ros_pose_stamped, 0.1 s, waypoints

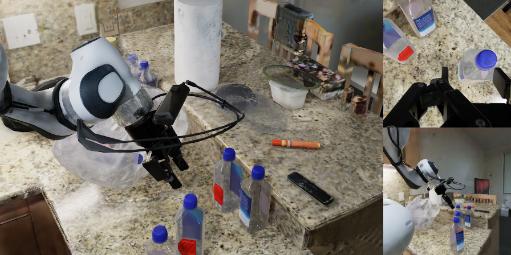R 456 83 211, 38 -36 -85, -69 -72 0, 61. Camera 60 -622 886, 43 71 -56, 86 -52 0
pose: {position: {x: 0.4558, y: 0.0829, z: 0.2115}, orientation: {x: 0.893, y: -0.359, z: 0.254, w: 0.100}}
gripper: {position: 0.0608}

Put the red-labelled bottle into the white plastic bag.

pose: {position: {x: 0.4499, y: 0.0610, z: 0.2157}, orientation: {x: 0.879, y: -0.354, z: 0.298, w: 0.117}}
gripper: {position: 0.0601}
